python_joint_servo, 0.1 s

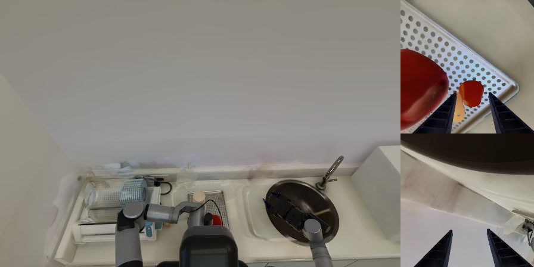R joints 1 -56 -8 -88 -125 39 -12, 468 -372 87, 81 44 -38, -58 71 -41, 50. L joints -86 38 -77 -113 75 84 131, 296 21 25, 5 -2 -100, -66 75 -5, 48. Camera -86 -21 1191, 69 1 -72, -2 -100 -3
right.servo_j([0.024, -0.981, -0.133, -1.537, -2.175, 0.675, -0.204])
right.gripper.move(0.050)
left.servo_j([-1.508, 0.663, -1.341, -1.969, 1.314, 1.463, 2.295])
left.gripper.move(0.048)

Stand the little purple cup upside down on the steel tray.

right.servo_j([0.015, -1.012, -0.108, -1.525, -2.155, 0.641, -0.151])
left.servo_j([-1.522, 0.667, -1.327, -1.973, 1.334, 1.475, 2.293])
